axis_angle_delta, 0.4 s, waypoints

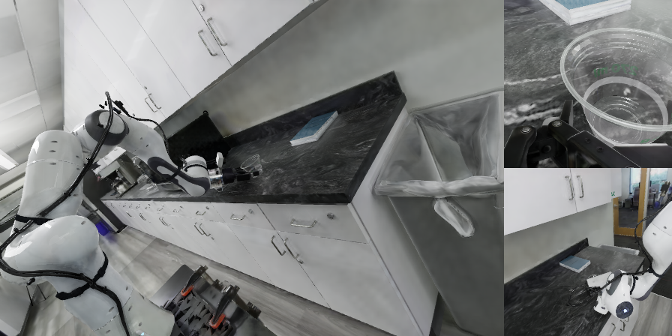R 690 213 19, 78 -46 -42, -51 -86 1, 87. Camera 120 -692 382, 50 81 -30, 62 -58 -53

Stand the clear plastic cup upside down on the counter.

position: -0.1 0.0 0.5; rotation: 0.59 -0.80 -0.15 0.3; gripper: 8.0
